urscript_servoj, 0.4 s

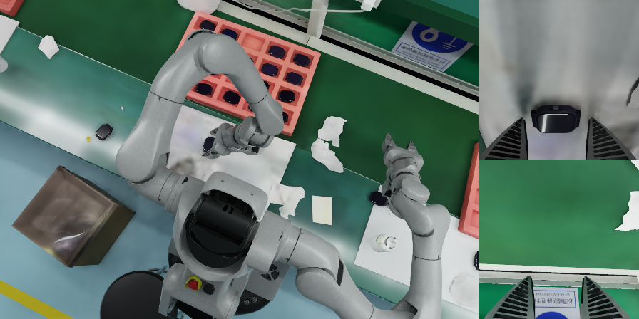R joints -92 -61 52 -138 -71 58 41, 456 -367 173, 71 3 -71, -5 100 0, 61. L joints -63 0 138 -118 -142 62 33, 236 201 28, -6 49 -87, -99 -13 0, 76. Camera -70 -63 1392, 21 10 -97, 41 -91 -1
servoj([-1.6142, -1.0645, 0.9004, -2.4104, -1.2450, 1.0170, 0.7216]) # right
rq_move(124) # right
servoj([-1.1028, 0.0069, 2.4005, -2.0682, -2.4770, 1.0758, 0.5812]) # left
rq_move(93) # left

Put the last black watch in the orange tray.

rq_move(123) # right
servoj([-1.1089, -0.0105, 2.4101, -2.0644, -2.4712, 1.0655, 0.5599]) # left
rq_move(145) # left
